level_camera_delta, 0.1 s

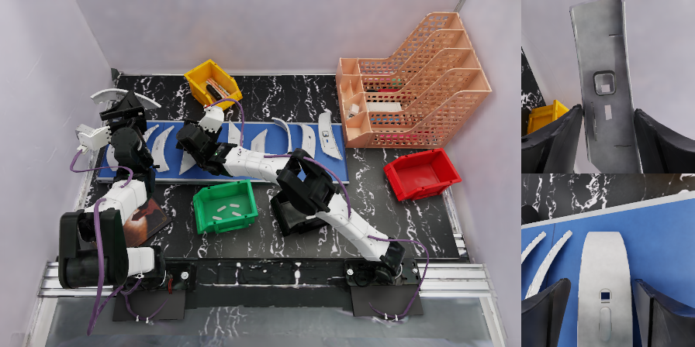R -207 880 617, -29 42 86, 88 46 7, 57. L -337 684 590, -49 -8 87, 22 -98 3, 48. Camera 946, 1 87 49, 100 -1 0

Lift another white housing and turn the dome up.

R493499499500498503501 L500479494516495491457
